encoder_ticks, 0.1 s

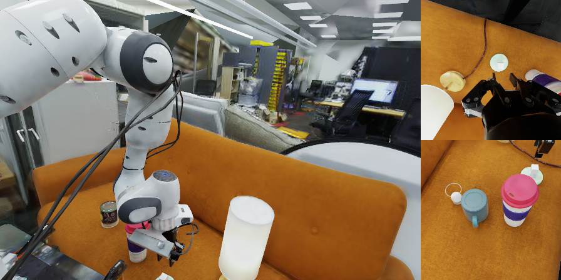R joints -18 57 6 -133 25 192 -41, 398 -122 135, 1 -1 -100, 0 100 -1, 46. Camera -60 -426 791, 88 34 -34, 38 -92 8
1839,2693,2115,535,2331,4228,1585,46

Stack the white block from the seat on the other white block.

1844,2670,2114,519,2344,4207,1587,46
